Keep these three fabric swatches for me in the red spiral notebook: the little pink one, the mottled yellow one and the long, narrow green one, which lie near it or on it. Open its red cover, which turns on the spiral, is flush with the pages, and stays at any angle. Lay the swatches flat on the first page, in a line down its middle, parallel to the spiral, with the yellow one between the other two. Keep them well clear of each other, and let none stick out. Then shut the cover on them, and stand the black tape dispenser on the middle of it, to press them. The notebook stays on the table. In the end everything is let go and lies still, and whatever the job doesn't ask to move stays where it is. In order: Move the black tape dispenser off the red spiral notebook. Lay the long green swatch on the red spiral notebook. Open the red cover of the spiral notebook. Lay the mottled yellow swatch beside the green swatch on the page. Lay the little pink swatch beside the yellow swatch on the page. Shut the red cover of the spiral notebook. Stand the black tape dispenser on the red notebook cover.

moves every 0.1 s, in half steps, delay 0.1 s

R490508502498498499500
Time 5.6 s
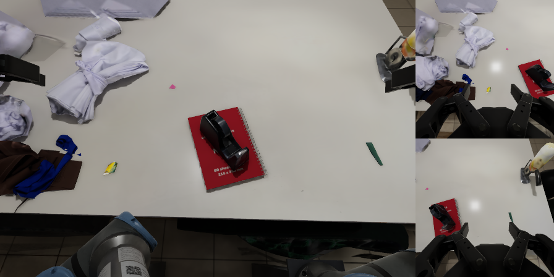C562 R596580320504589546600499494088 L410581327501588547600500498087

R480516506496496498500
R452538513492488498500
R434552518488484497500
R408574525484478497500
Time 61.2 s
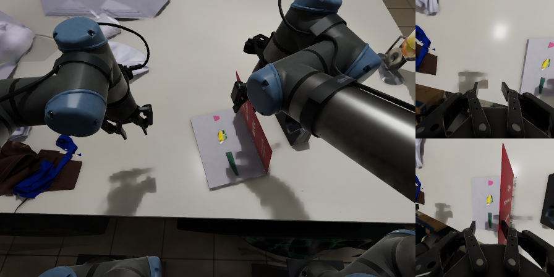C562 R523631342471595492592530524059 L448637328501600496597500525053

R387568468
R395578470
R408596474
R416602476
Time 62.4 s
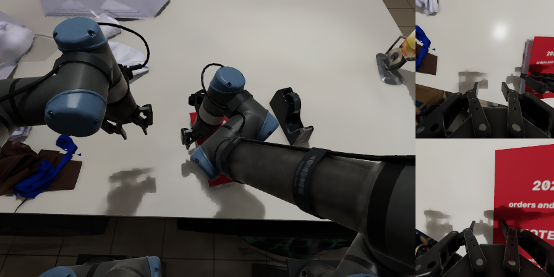C562 R489672333471595492592530524059 L448637328501600496597500525053

R499522497
R499520497
R498512499
R500506500
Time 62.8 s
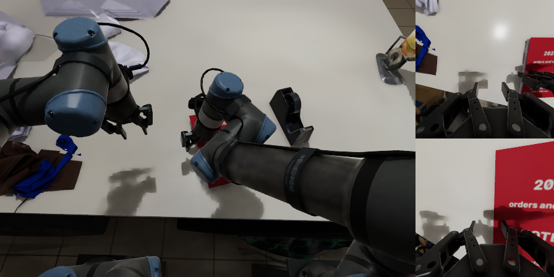C562 R489675333471595492592530524059 L448637328501600496597500525053

hold
hold
R501490498
R501480498
R512450503502500496500
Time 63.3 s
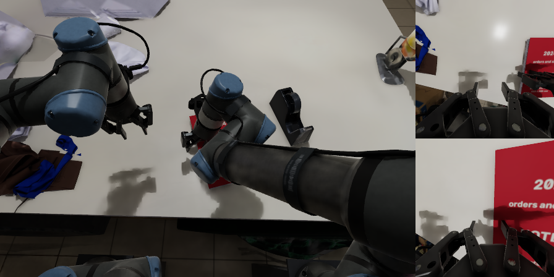C562 R489674333471595492592530524059 L448637328501600496597500525053

R522430510503500495500
R548406520503500493507
R567400527502500490507
R591404537503502488510
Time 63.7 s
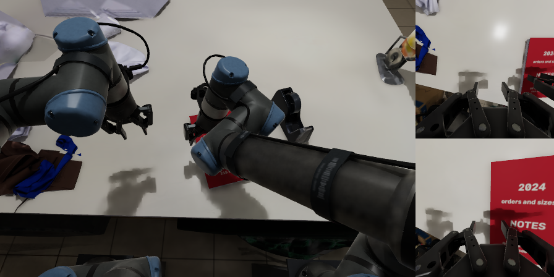C562 R496659336475597493593526525066 L448637328501600496597500525053

R602416542503502488500
R619448548503500488507
R625470550502500490500
R630492553502500490507
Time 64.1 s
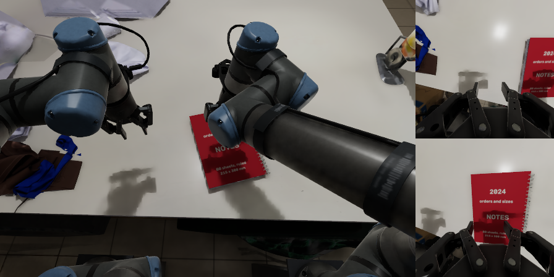C562 R514649342482598495595519525071 L448637328501600496597500525053

R630498553504500491500
R632502554503500488506
R632506554503500488500
R632506554503500488506
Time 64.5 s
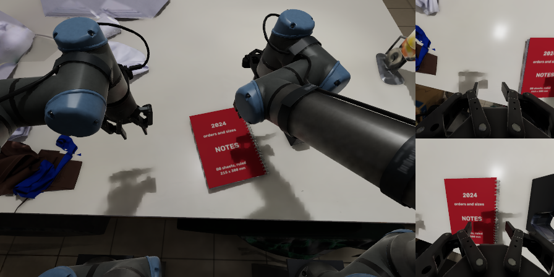C562 R541648353490599497596511525079 L448637328501600496597500525053

R633506552502500490500
R631506551502500490506
R628506552502500490500
R610506543502500490505
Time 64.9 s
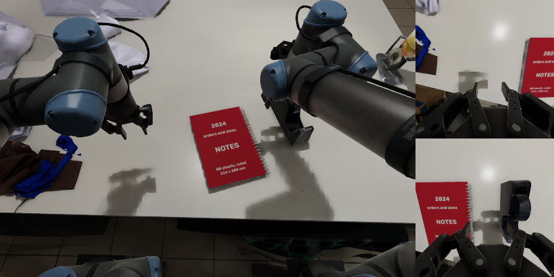C562 R562649362495600499597505525083 L448637328501600496597500525053

R593504537502502492500
R561502525
R544502519502500496500
R521500508
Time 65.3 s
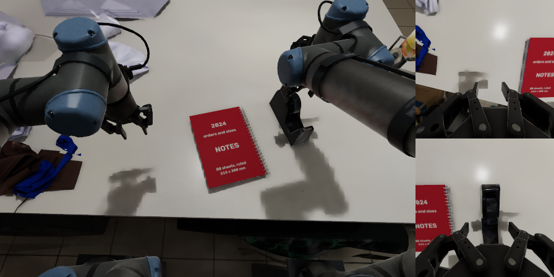C562 R577650368499600500597501524086 L448637328501600496597500525053

R509500504
hold
hold
R500512500
R500524500
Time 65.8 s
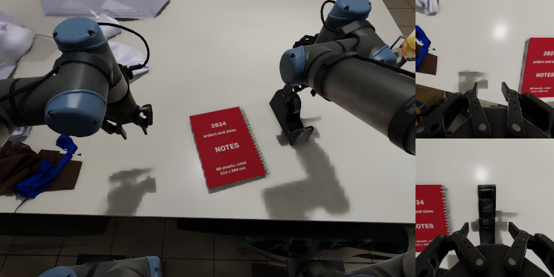C562 R579650369500600500597500525086 L448637328501600496597500525053

R501546498498498499500
R503556499
R503562499
R501560498
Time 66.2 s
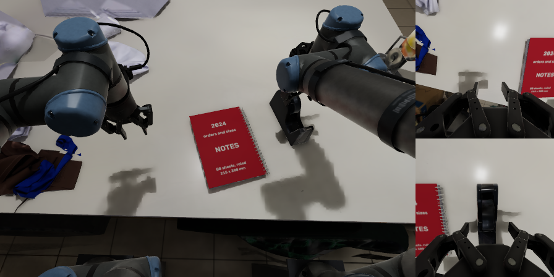C562 R579658369500600500597500526086 L448637328501600496597500525053

R501552498
R501542498
R501524498
R501512498
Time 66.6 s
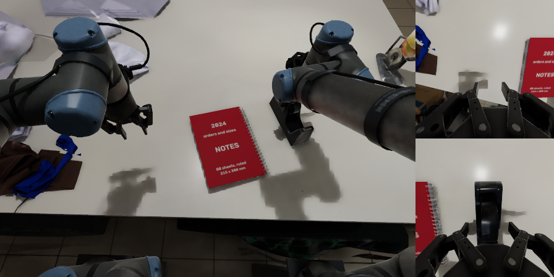C562 R579666369500600500597500526087 L448637328501600496597500525053

hold
hold
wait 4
R500500500500500500460
R500500500500500500460
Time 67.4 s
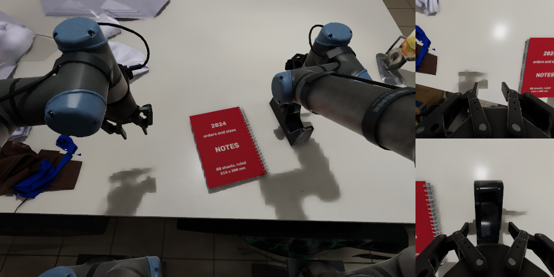C562 R579667369501600500597500526086 L448637328501600496597500525053

R500500500500500500460
R500500500500500500460
R500500500500500500460
R500500500500500500460
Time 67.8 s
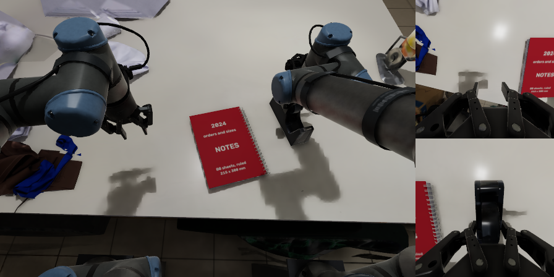C562 R579667369500600500597500526056 L448637328501600496597500525053

R500490500500500500460
R500482500
R500460500
R500440504
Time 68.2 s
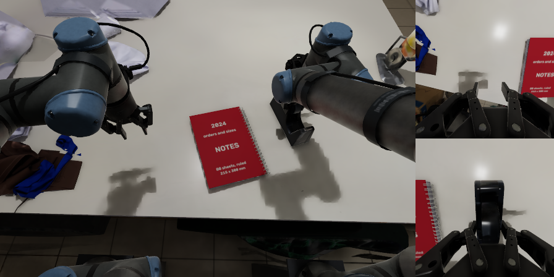C562 R579665368501600499597500526056 L448637328501600496597500525053

R495424502
R491420500
R463432489
R441448481
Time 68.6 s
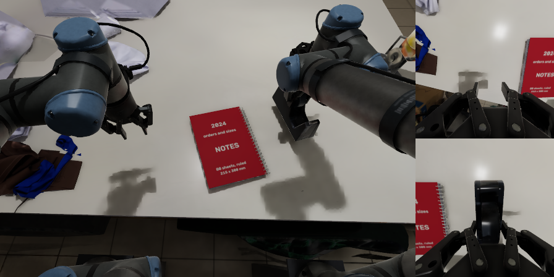C562 R578653367501600499597500526056 L448637328501600496597500525053

R408474465
R396488457
R383496453
R384494456
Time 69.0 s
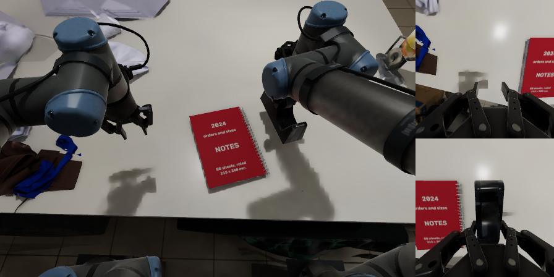C562 R563650361501600499597499526056 L448637328501600496597500525053

R382494455
R383494453
R383494453
R383496453
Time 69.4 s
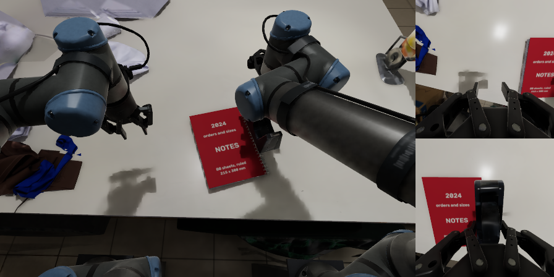C562 R539650352501600499597499526056 L448637328501600496597500525053

R390496457
R397496460
R420504469
R434514475
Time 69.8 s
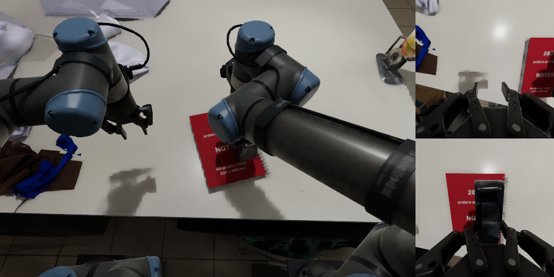C562 R521650344501600499597499526056 L448637328501600496597500525053

R462520486
R479520492
R495512497
R496504498
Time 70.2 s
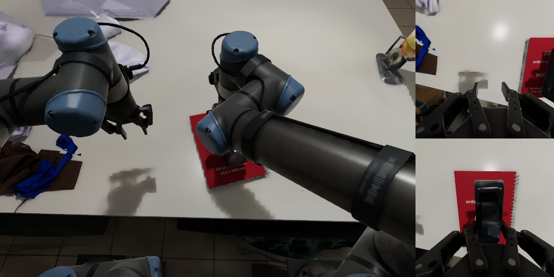C562 R517654342501600499597499526056 L448637328501600496597500525053

R496498500
R496498500
R497496501
R497496501
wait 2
R497506501
R500514500
R498526499
R501532498
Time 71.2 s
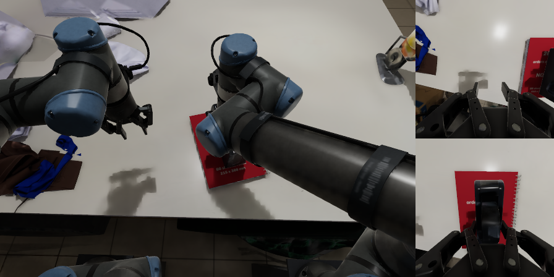C562 R516655343500600500597500526056 L448637328501600496597500525053

R501528498
R501522498
R501516498
R500516500
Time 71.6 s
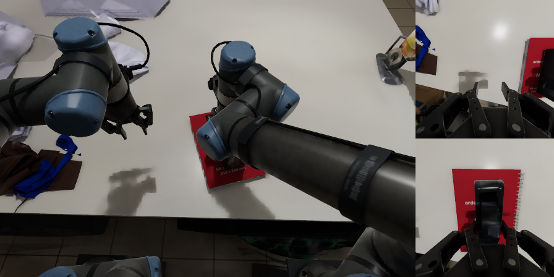C562 R516659342500600500597500526056 L448637328501600496597500525053

R501514498
R501514498
R501510498
R501508498
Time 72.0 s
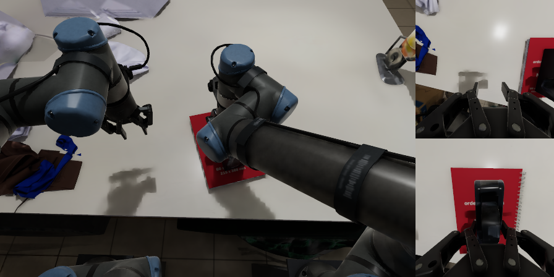C562 R516661342500600500597500526056 L448637328501600496597500525053

R501504498
R501504498
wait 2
R500502500500502500532
R500502500500502500532
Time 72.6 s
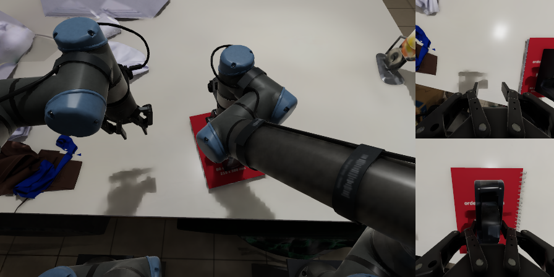C562 R516662342500600500597500526056 L448637328501600496597500525053

R500502500500502500532
R503502499500500500525
R503502499500500500513
hold
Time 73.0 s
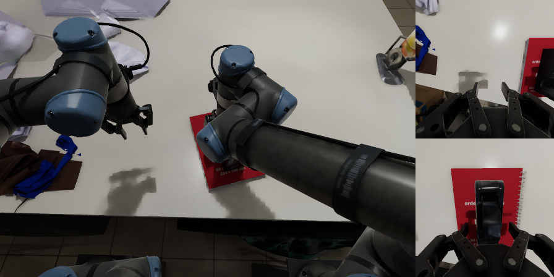C562 R516662342500600500597500525088 L448637328501600496597500525053

R500490500
R500478500
R500452500
R499434502
R499410502
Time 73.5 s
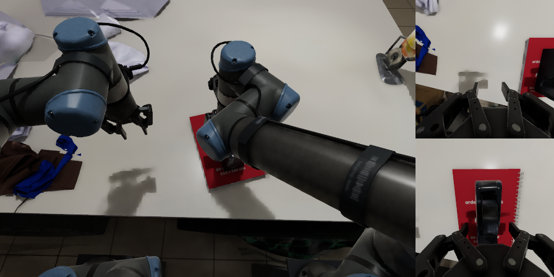C562 R516657342500600500597500525088 L448637328501600496597500525053

R499398502
R499400502
R499414502
R500440500
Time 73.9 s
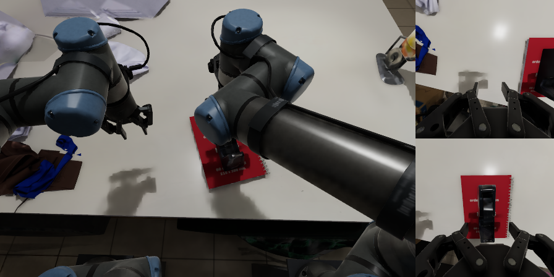C562 R516640342500600500597500525088 L448637328501600496597500525053

R500458500
R500480500
R499490502
hold
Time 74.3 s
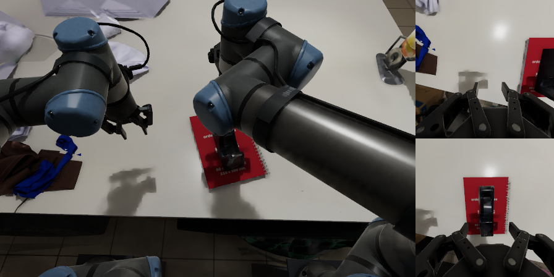C562 R516634342500600500597500525088 L448637328501600496597500525053

hold
hold
hold
hold
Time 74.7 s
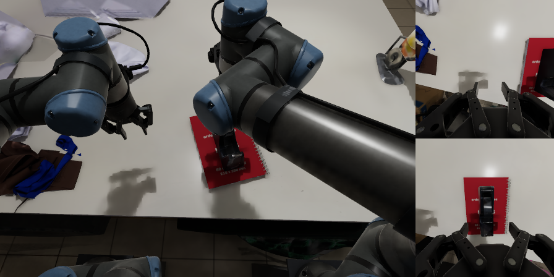C562 R516633342500600500597500525088 L448637328501600496597500525053

hold
hold
hold
hold
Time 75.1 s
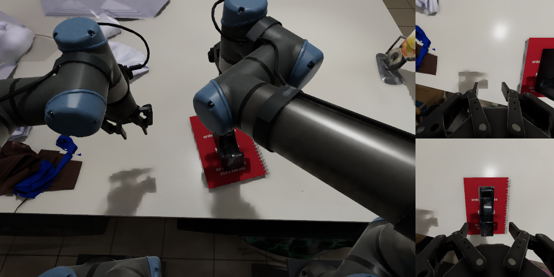C562 R516633342500600500597500525088 L448637328501600496597500525053

hold
hold
hold
hold
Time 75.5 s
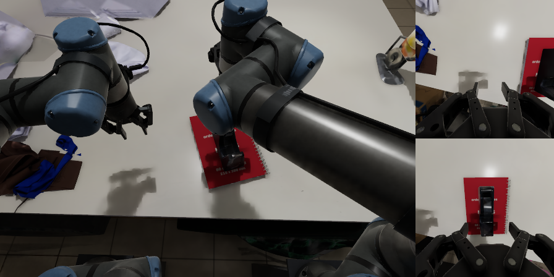C562 R516633342500600500597500525088 L448637328501600496597500525053

done
